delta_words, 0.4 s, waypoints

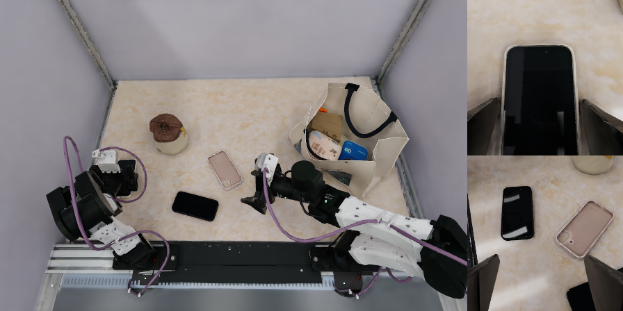R 17 784 338, -91 26 33, 34 1 94, 86. L -432 936 456, 0 45 90, 100 0 0, 86. Camera 955, -3 87 49, 100 4 0

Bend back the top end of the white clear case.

R left 1 tipright 1 close 1 L down 2 near 2 tipnear 1 close 26
